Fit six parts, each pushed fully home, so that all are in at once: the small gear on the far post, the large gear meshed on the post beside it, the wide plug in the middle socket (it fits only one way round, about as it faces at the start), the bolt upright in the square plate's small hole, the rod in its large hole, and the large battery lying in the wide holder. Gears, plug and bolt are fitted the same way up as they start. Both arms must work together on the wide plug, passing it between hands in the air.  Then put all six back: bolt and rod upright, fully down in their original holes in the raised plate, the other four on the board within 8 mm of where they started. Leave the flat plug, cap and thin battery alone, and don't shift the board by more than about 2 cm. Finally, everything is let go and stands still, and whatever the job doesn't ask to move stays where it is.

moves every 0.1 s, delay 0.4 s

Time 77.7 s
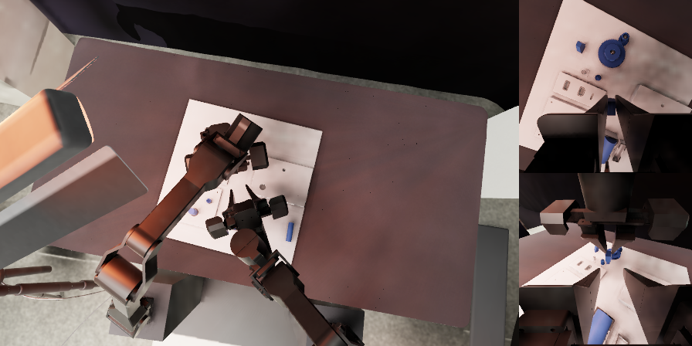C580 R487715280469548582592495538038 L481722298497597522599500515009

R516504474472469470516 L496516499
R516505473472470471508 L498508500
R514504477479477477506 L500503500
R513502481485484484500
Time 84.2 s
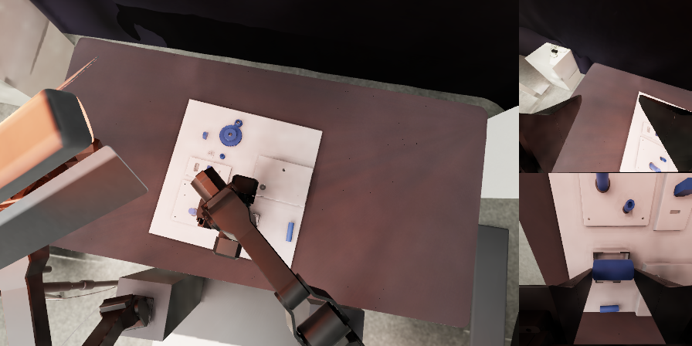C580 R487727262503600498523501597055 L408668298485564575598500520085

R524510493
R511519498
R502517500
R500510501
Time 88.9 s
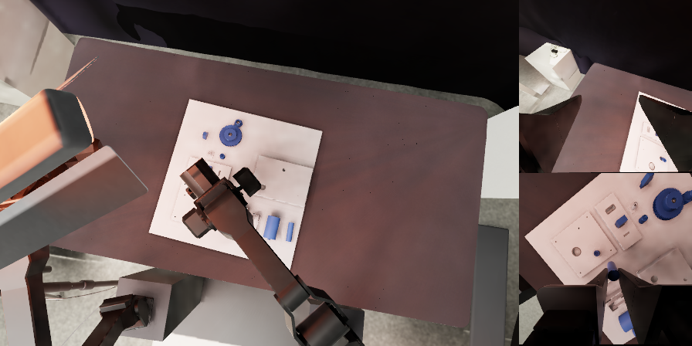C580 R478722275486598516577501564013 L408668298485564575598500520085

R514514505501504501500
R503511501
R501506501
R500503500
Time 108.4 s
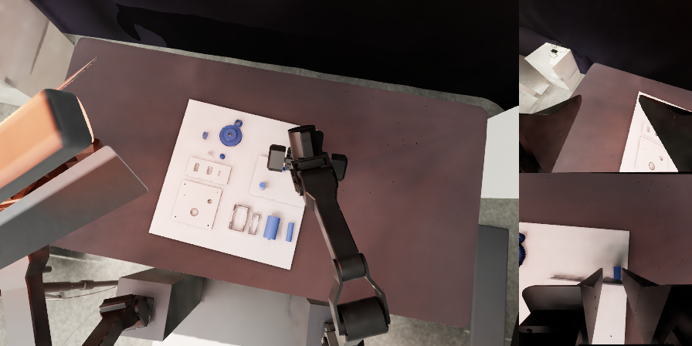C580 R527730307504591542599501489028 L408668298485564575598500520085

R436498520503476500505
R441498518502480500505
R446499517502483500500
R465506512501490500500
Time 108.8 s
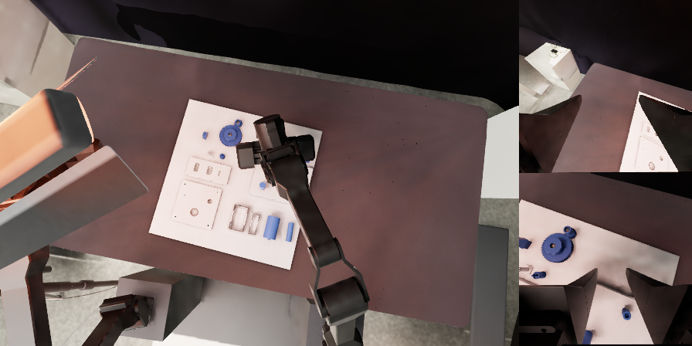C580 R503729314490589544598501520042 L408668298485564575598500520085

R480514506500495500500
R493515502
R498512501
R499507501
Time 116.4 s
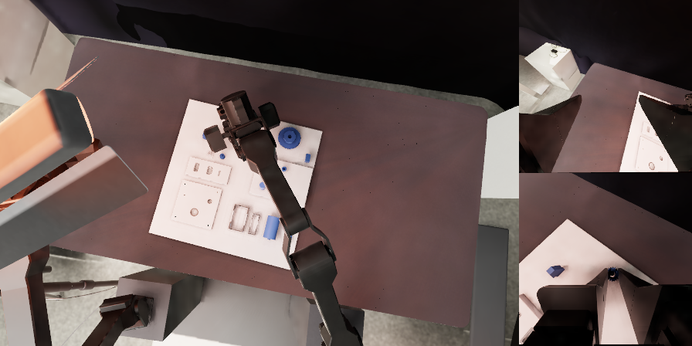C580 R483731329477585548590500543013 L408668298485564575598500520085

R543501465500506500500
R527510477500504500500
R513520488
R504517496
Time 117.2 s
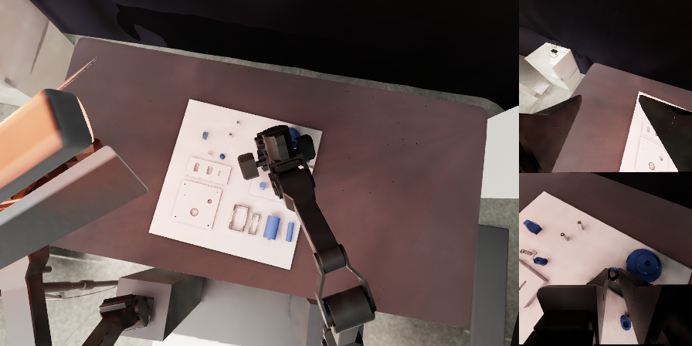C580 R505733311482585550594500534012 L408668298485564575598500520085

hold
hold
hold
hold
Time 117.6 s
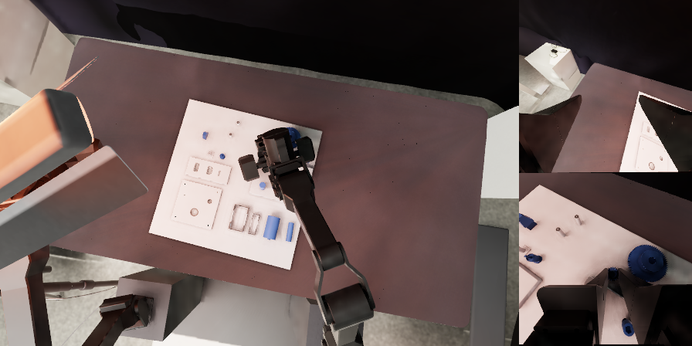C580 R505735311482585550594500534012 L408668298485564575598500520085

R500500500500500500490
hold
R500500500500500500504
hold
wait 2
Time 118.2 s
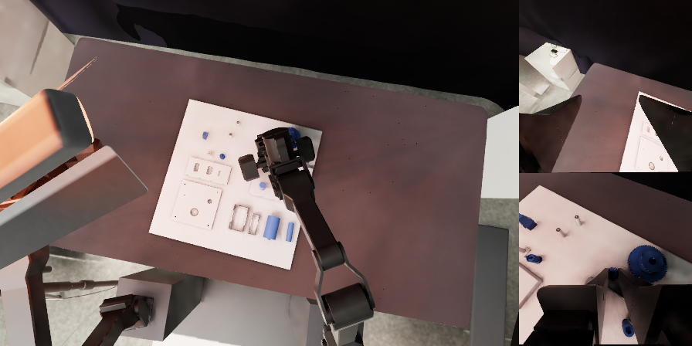C580 R505735311482585550594501534012 L408668298485564575598500520085

hold
hold
hold
hold
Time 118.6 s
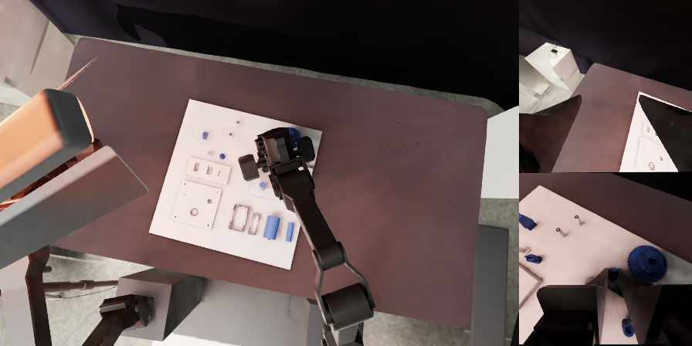C580 R505735311482585550594501534012 L408668298485564575598500520085

R500501500500500500518
R500502500500500500518
R500492499500500500512
R500483499
R503467498
R506456497501501500500
R521453487503505500522
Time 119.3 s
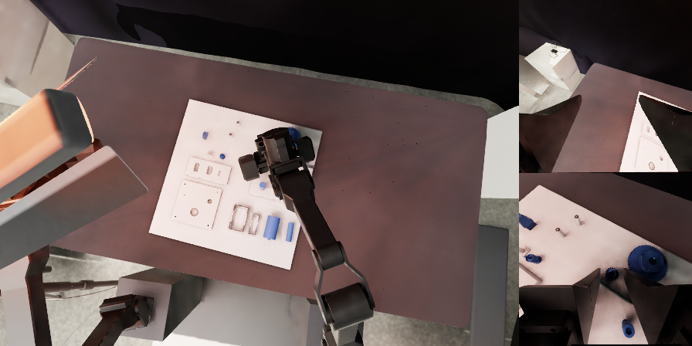C580 R505735311482585550594501534032 L408668298485564575598500520085

R535456479505508501522
R543459474507510501530
R545458474508510500517
R543458475508510500524
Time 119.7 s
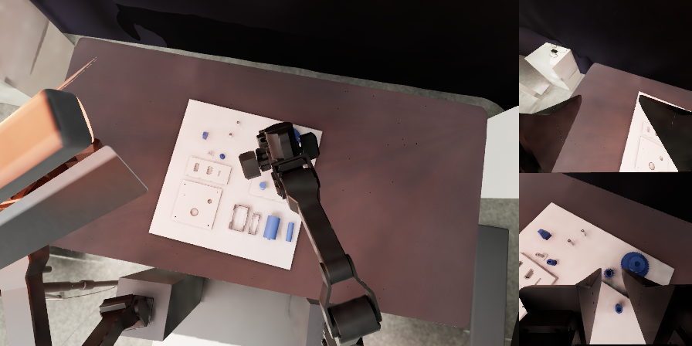C580 R507721310482584551594501533036 L408668298485564575598500520085

R542460475507511500511
R532469481505509500507
R523478486502506500500
R512488492501503500500
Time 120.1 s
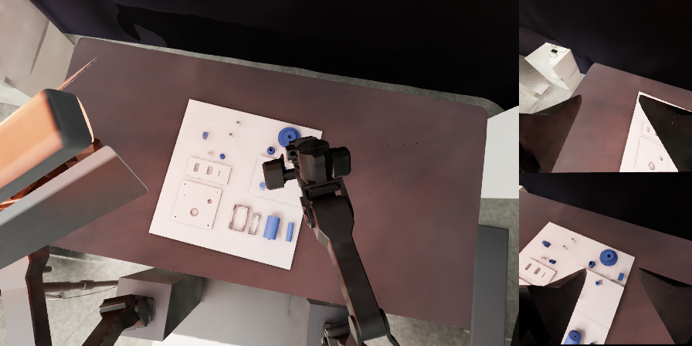C580 R524704301488578561598499520077 L408668298485564575598500520085

R507494496
R502498499
hold
hold
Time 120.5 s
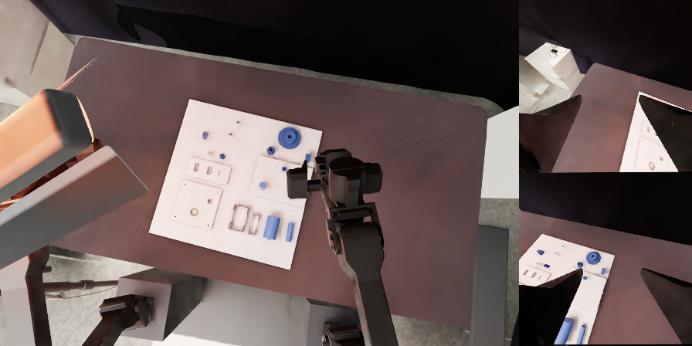C580 R536692294495575566600498509086 L408668298485564575598500520085

hold
hold
hold
hold
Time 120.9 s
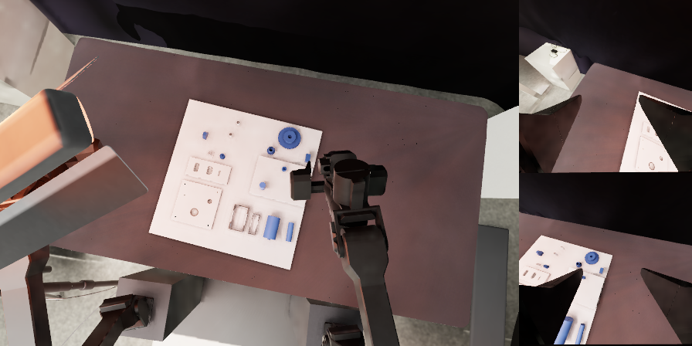C580 R537691294496575566600498509086 L408668298485564575598500520085

hold
hold
hold
hold
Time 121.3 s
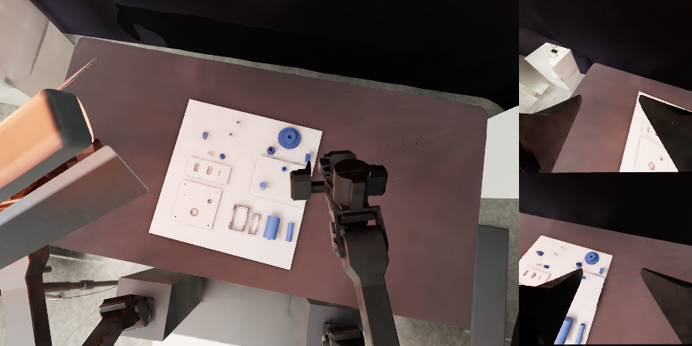C580 R537691294496575567600498509086 L408668298485564575598500520085

hold
hold
hold
hold
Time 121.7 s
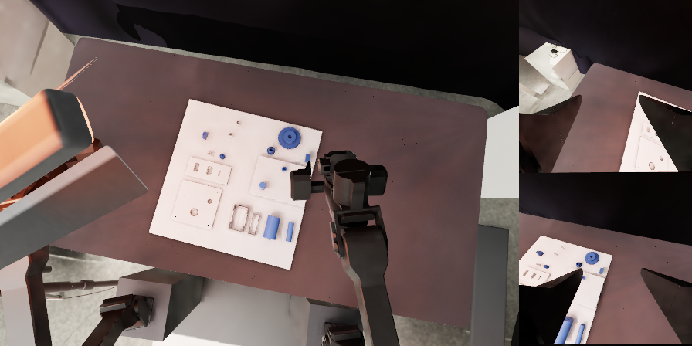C580 R537691294496575567600498509086 L408668298485564575598500520085

hold
hold
hold
hold
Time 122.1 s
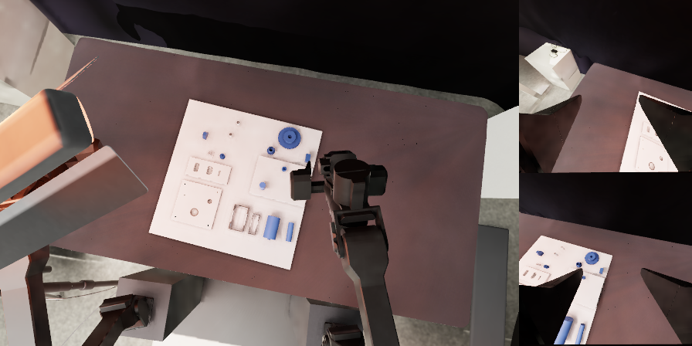C580 R537691294496575567600498509086 L408668298485564575598500520085

done
